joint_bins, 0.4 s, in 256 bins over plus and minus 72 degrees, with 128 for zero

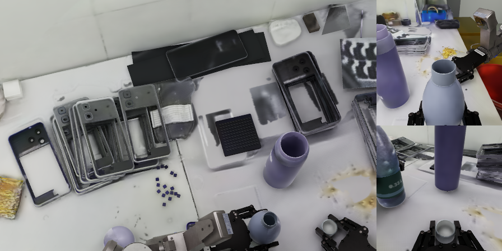R joints -56 10 29 -106 18 -22 48, 231 -302 12, 84 45 -29, 47 -88 0, 31. L joints 0 16 42 -104 0 14 -48, 250 -168 75, 0 -97 -26, -100 0 0, 55. Camera 101 23 1061, 37 -10 -93, -26 -97 0

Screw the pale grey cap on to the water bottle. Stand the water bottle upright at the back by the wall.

125 128 131 112 113 108 125 0 117 130 120 123 119 140 116 52
